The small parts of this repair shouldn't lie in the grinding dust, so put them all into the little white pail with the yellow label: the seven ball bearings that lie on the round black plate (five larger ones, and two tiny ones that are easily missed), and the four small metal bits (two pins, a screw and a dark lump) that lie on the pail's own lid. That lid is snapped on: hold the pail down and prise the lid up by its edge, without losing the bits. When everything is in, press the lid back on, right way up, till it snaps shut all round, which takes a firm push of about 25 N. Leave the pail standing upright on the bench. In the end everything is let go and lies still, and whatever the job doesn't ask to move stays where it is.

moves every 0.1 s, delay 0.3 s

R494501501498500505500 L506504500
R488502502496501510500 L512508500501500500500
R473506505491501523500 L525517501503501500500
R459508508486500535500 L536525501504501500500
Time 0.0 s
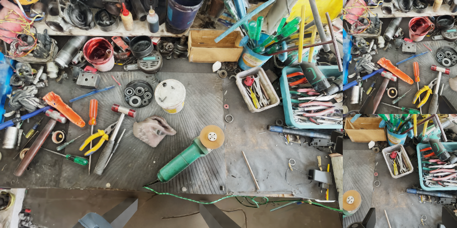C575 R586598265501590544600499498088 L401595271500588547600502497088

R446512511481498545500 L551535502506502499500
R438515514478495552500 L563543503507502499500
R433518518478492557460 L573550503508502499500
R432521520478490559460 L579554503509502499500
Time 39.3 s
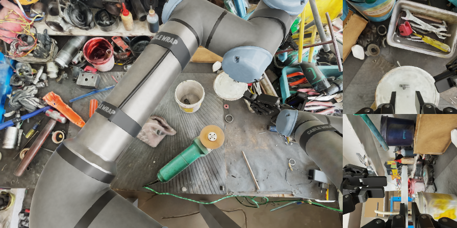C575 R560662311416500554500600500013 L551653322504600498555496417029

L501518501
L500513500
L500509500
L499506500
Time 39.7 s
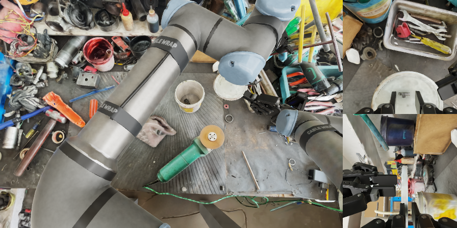C575 R560662311416500554500600500013 L552659322506600497553494416029

L499504501
L499503501
L499502501
L499501501499500500471
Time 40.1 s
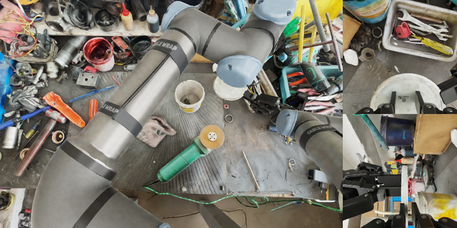C575 R560662311416500554500600500013 L552661322507600497553494416029

L499500500499500500471
L499500500499500500471
hold
L500500500500500500482
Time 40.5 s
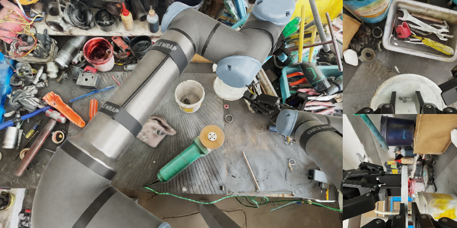C575 R560662311416500554500600500013 L552661322507600496553493416029

L500500500500500500484
L500499500500500501484
L496490500500495501484
L492480499500490501490
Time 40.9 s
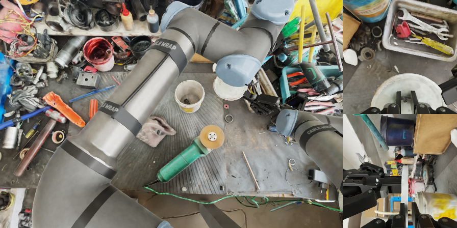C575 R560662311416500554500600500013 L552661322507600496553493416016

L475477496500474501490
L458474493501459501490
L437481487501445502490
L420490483501436503490
L410502481501431503490
L405512479501428503490
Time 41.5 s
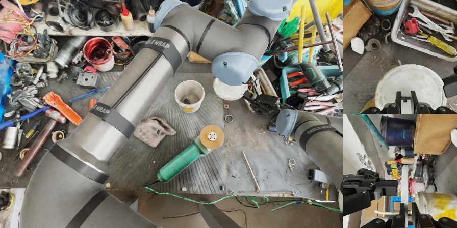C575 R560662311416500554500600500013 L545657321506600497572493431016

L421538483501441502490
L438562486501455501490
L461575491501471501490
L478580495500482500490
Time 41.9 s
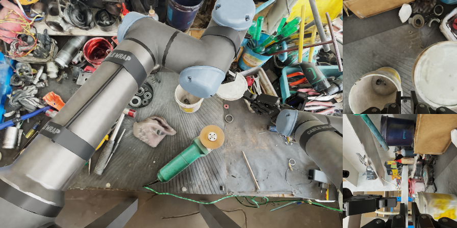C575 R560662311416500554500600500013 L524658317504600501598496481016

L490568498500490500490
L496558499500494500490
L499538500
L500523500
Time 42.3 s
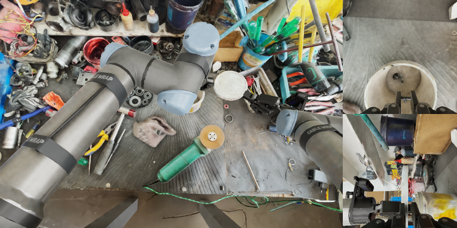C575 R560662311416500554500600500013 L515676316503600502600497504016

L500512500
L500505500
L500502500500500500514
L500500500500500500505
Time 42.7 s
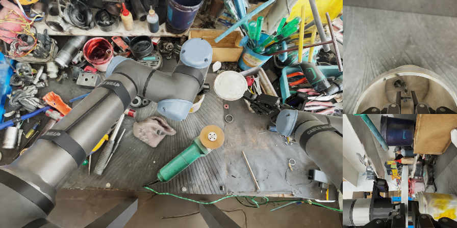C575 R560662311416500554500600500013 L514685316503600502600497507016

L500499500500500500505
L500499500500500500505
hold
hold
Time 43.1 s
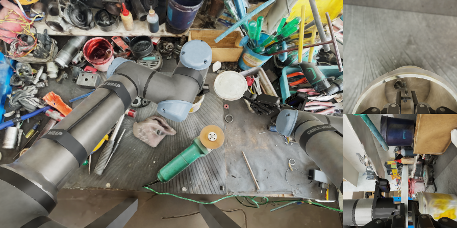C575 R560662311416500554500600500013 L514686316503600502600497507018

hold
hold
hold
L500488500500499500500
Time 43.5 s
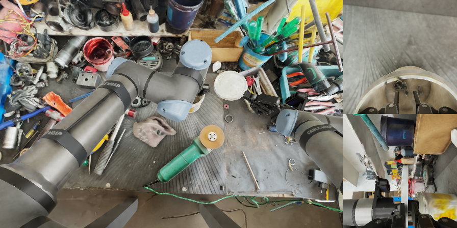C575 R560662311416500554500600500013 L514686316503600502600497507021

L500477500500498500500
L496451500500495500530
L492428501500492500530
L469423504500482501530
L447425507500472501530
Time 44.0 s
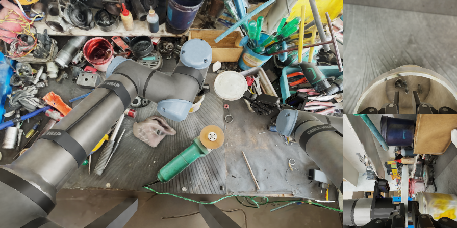C575 R560662311416500554500600500013 L514683315503600501600497508021

L423444511499464501519
L406463514499459501500
L395479516499457501500
L388490516499457501500
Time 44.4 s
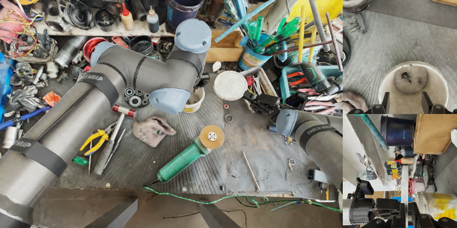C575 R560662311416500554500600500013 L506666316502600501597497524051

L386500517499456501500
L386508517499455501500
L402533514499462501500
L419556512499470501500
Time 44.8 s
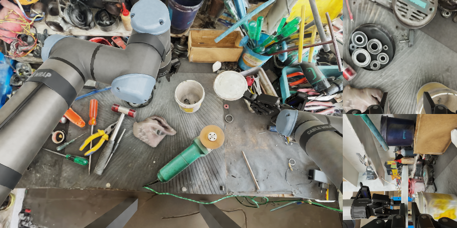C575 R560662311416500554500600500013 L481661321501600501582498557051

L445571507500479501500
L466580504500486501500
L481571502500491500500
L490559500500495500500
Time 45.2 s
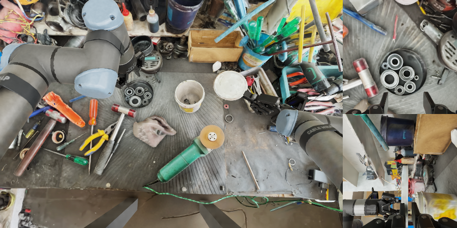C575 R560662311416500554500600500013 L459669324501600500562499579051

L495541500
L497525500
L498514500
L498508500
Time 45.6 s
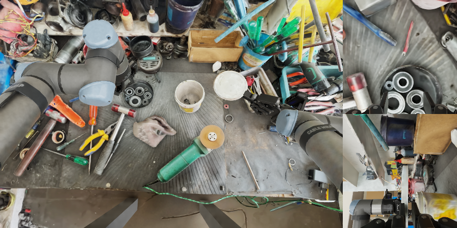C575 R560662311416500554500600500013 L455685325500600500556500583051

L499504500
L499503500
L499502500
hold
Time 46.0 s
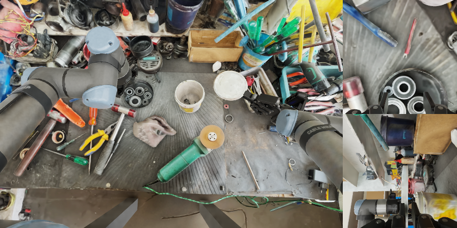C575 R560662311416500554500600500013 L455688325500600500556499583051

hold
hold
hold
hold
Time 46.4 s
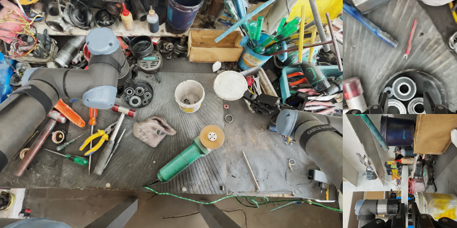C575 R560662311416500554500600500013 L455689325500600500556500583051

L499507500
L499515500
L499520500
L499523500
L500520500
L500516500
L500511500
L500508500
